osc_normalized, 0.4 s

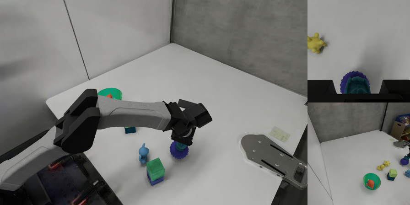R 537 -222 133, 57 20 -80, 34 -94 1, 22. Camera 172 -414 721, 52 51 -69, 70 -71 0

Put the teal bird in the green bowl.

[0.027, 0.042, 0.279, -0.023, -0.061, 0.000, 1.00]
